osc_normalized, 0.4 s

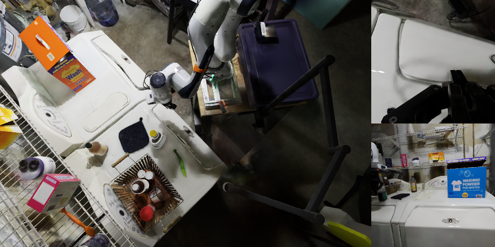R 322 268 105, -3 -2 -100, -78 63 1, 0. Camera 272 660 1192, -4 -25 -97, -99 14 0

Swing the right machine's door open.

[0.183, -0.236, -0.007, -0.004, 0.008, -0.055, 1.00]
